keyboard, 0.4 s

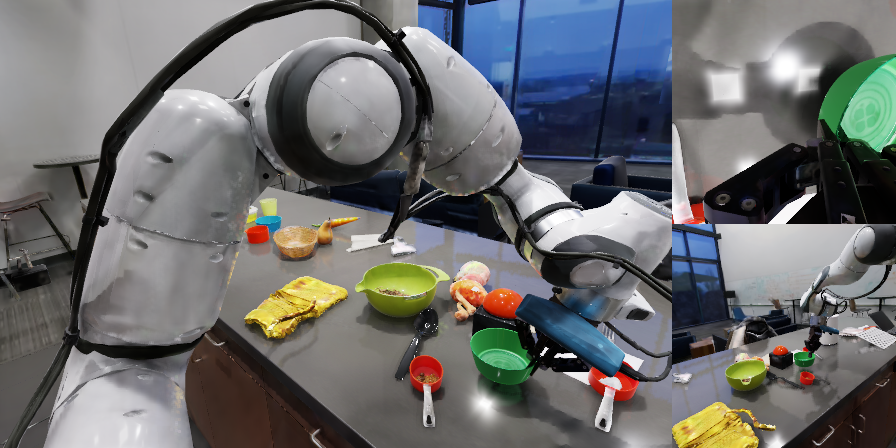R 324 477 544, -21 94 26, -65 -33 68, 3. Camera 537, -2 32 95, 100 6 0

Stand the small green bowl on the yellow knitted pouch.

> r11 x3
